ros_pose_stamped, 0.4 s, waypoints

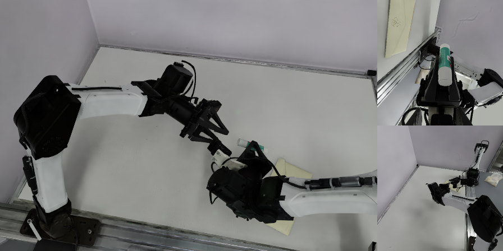R 236 -79 184, 98 -6 -19, -16 33 -93, 18. L 244 6 206, -34 -90 -28, 20 -36 91, 38. Camera -215 9 863, 59 10 -80, 16 -99 0
right_pose: {position: {x: 0.2363, y: -0.0794, z: 0.1841}, orientation: {x: -0.431, y: 0.640, z: -0.388, w: 0.504}}
right_gripper: {position: 0.0184}
left_pose: {position: {x: 0.2440, y: 0.0064, z: 0.2065}, orientation: {x: 0.799, y: -0.019, z: -0.200, w: 0.567}}
left_gripper: {position: 0.0379}

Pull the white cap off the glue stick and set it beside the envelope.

right_pose: {position: {x: 0.2364, y: -0.0785, z: 0.1845}, orientation: {x: -0.431, y: 0.641, z: -0.386, w: 0.505}}
right_gripper: {position: 0.0000}
left_pose: {position: {x: 0.2412, y: -0.0427, z: 0.1974}, orientation: {x: 0.788, y: -0.042, z: -0.202, w: 0.580}}
left_gripper: {position: 0.0389}
